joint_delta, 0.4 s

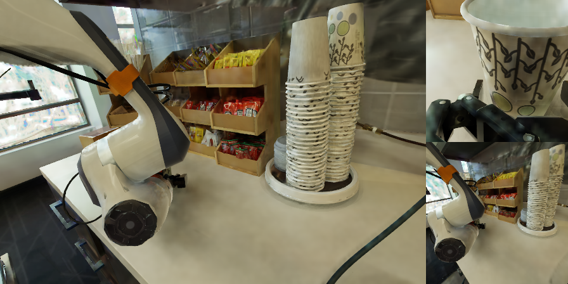R joints -12 15 -16 -147 95 110 23, 477 -18 16, 58 73 -36, 77 -64 -5, 88. Camera 202 -516 338, 66 64 -38, 66 -74 -12

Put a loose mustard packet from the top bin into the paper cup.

R469464467483441473502501
